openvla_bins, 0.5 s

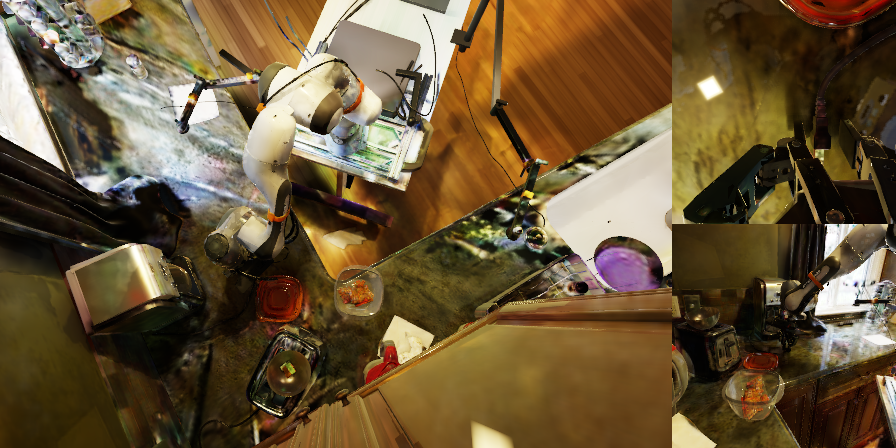R -313 136 1384, 0 23 97, -67 72 -17, 30. Camera 1396, 0 -23 -97

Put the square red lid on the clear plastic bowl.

165 136 101 128 115 71 89
